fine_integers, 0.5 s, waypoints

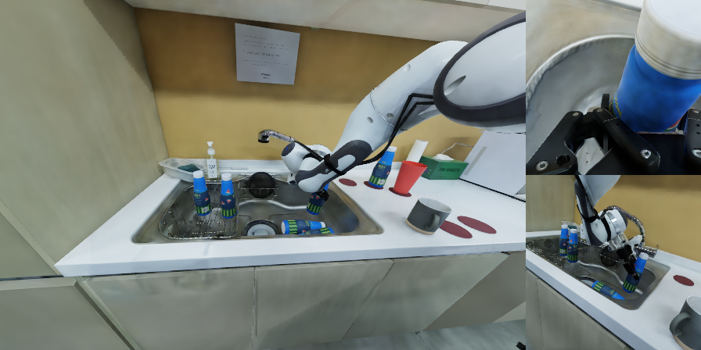R 717 -8 -28, 17 -65 -74, -96 -27 1, 67. Camera 122 382 379, 89 -13 -43, -12 -99 5
71705,-787,-2825,20586,-15536,7766,6696

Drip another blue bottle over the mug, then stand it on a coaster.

65003,-5231,8164,23036,-20202,303,2715
